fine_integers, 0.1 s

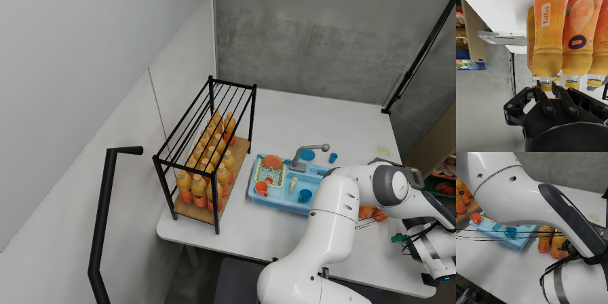R 522 -468 199, 99 10 -14, -10 100 1, 32. Camera -149 173 1152, 65 9 -76, 13 -99 0
52198,-46811,19933,-774,17099,793,3231

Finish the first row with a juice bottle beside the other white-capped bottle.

52053,-47097,19548,-756,17195,654,1
